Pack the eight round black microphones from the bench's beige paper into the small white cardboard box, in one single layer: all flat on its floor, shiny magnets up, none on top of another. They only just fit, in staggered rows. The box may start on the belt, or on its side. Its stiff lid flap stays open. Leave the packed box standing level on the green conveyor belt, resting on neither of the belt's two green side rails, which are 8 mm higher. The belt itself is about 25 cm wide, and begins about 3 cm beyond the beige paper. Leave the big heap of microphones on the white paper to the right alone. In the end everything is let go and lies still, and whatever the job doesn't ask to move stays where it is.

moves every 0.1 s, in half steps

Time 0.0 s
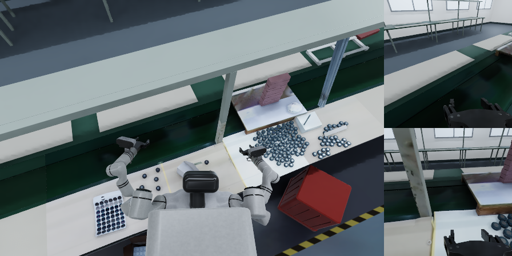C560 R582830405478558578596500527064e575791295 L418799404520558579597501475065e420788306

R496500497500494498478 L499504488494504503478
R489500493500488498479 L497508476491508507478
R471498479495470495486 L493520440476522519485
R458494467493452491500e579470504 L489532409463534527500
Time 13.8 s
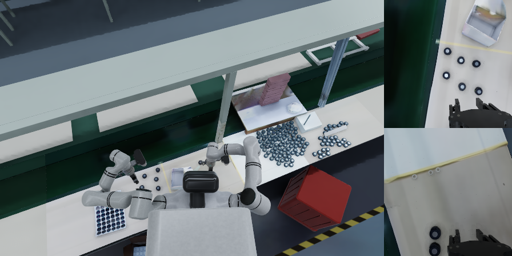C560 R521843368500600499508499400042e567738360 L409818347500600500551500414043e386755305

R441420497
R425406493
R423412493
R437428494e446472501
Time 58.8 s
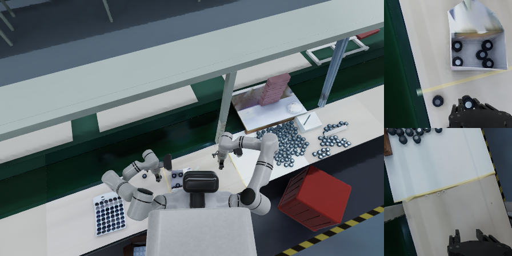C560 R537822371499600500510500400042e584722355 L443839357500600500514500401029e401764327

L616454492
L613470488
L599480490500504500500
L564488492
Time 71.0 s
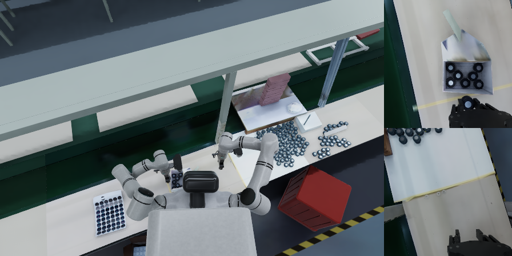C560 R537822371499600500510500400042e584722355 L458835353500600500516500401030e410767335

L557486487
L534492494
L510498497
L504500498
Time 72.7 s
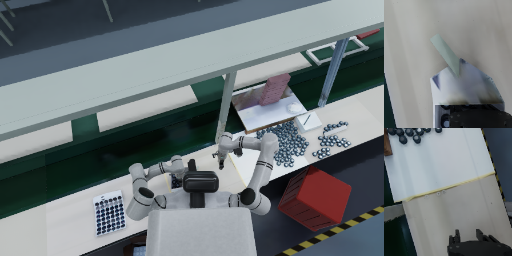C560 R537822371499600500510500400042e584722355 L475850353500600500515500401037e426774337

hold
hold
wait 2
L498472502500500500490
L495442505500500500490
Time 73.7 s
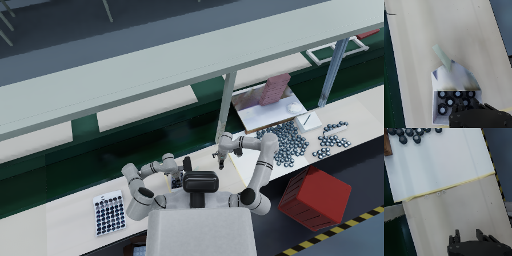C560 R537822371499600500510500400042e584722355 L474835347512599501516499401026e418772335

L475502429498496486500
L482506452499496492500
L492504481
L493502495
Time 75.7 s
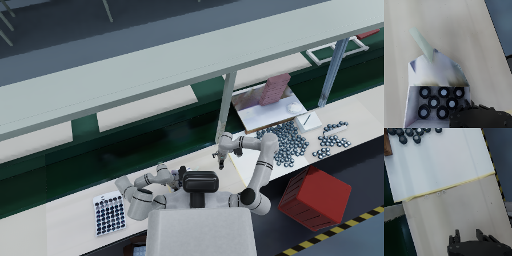C560 R537822371499600500510500400042e584722355 L472846339518598501517498402003e410777321

hold
hold
L498486502
L495468507
L480466533500498498498
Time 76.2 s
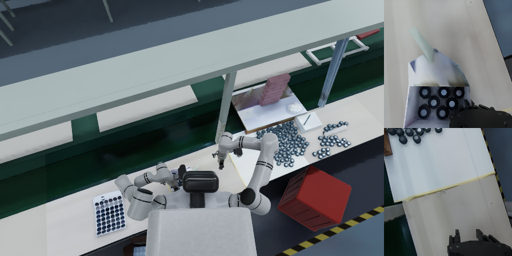C560 R537822371499600500510500400042e584722355 L472842341518598500518497402003e410776323

L464474553500496500498
L447484575500492502498
L442490584500492500498
L435494593502488500498
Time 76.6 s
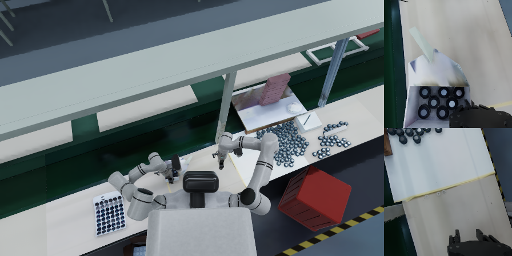C560 R537822371499600500510500400042e584722355 L461840356518598501522497403003e405770326

L437496590500488500498
L441496590500490500498
L441496592502490500498
L441496592502490500498
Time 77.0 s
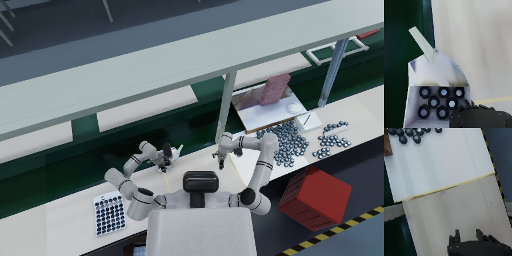C560 R537822371499600500510500400042e584722355 L448840374517598502529497404003e403764331

L441496592500490500498e517480536
L446500589500490500498e523482539
L452506585500492500498
L459510576502492498498
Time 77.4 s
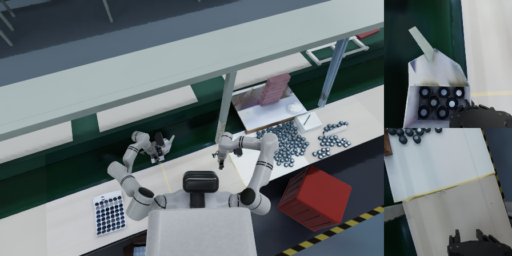C560 R537822371499600500510500400042e584722355 L435841391516599503535497407003e408760338

L466510569502492498498
L480508547
L492504535
L504500520
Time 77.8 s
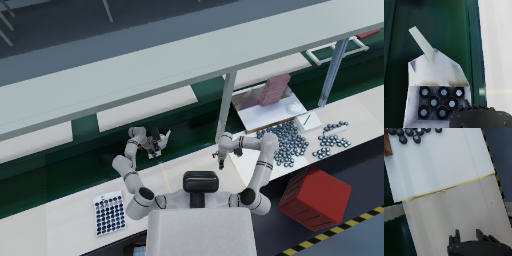C560 R537822371499600500510500400042e584722355 L430844399516599503538497408003e413756344

L505498507
L506496503
L504496501
L504498501
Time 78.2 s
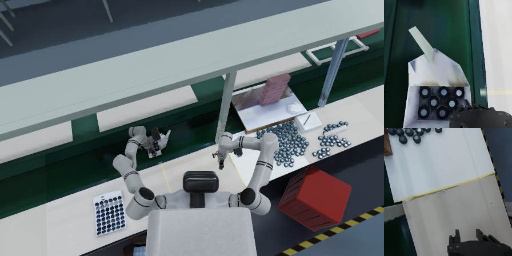C560 R537822371499600500510500400042e584722355 L431844400517599503538497407003e413756345

L504498501
hold
hold
L500512500502500500498
L500526500
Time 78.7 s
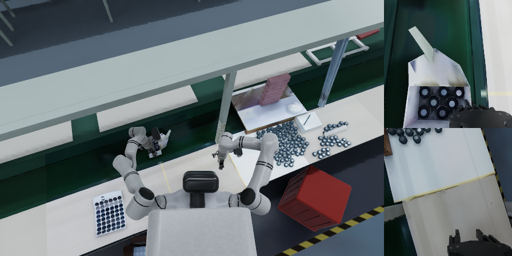C560 R537822371499600500510500400042e584722355 L431845400517598504538497407003e413757345

L500528498
L498520498
L498510498502500502524
L498506498500500502524
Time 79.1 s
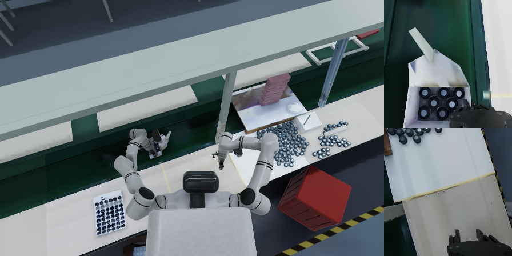C560 R537822371499600500510500400042e584722355 L431848400517598505538498408014e414758344

L496504499500500500518
L496502499
hold
hold
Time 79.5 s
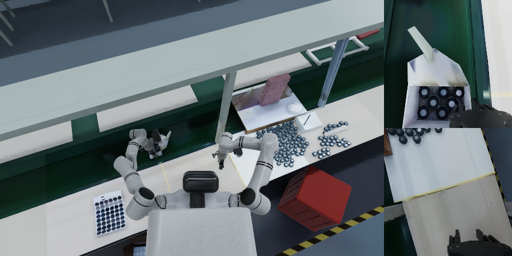C560 R537822371499600500510500400042e584722355 L431848400517598505538498407025e413758344

L496474499
L492448499
L498426482
L504416465
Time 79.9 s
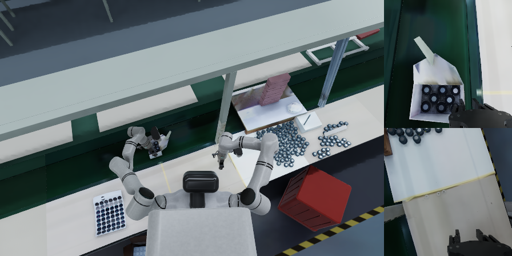C560 R537822371499600500510500400042e584722355 L432837398518598505538498408025e409756342

L503438461
L500462468
L502484480
L499496492
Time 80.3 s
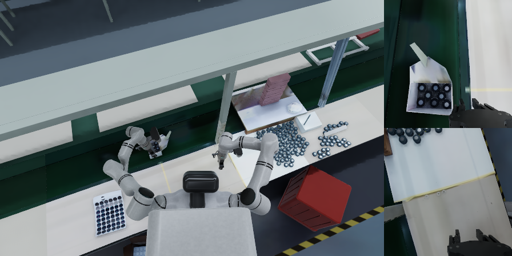C560 R537822371499600500510500400042e584722355 L432830393517598505538498408025e404754338

L498500498
hold
hold
hold
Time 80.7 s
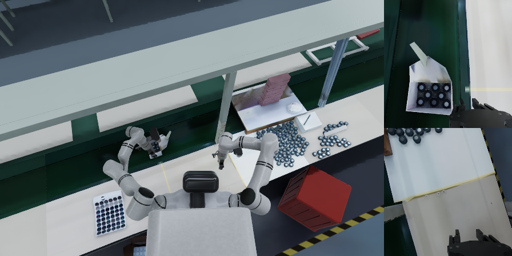C560 R537822371499600500510500400042e584722355 L432830393517598505538498408025e404754338

hold
hold
hold
hold
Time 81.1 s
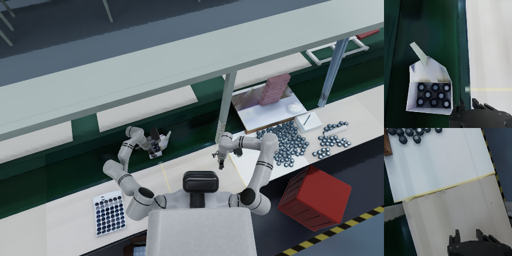C560 R537822371499600500510500400042e584722355 L432830393517598505538498408025e403754338

hold
hold
hold
hold
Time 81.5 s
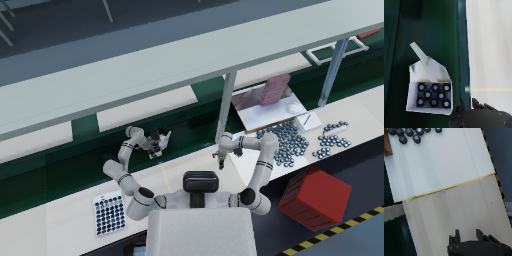C560 R537822371499600500510500400042e584722355 L432830393517598505538498408025e403754338

done
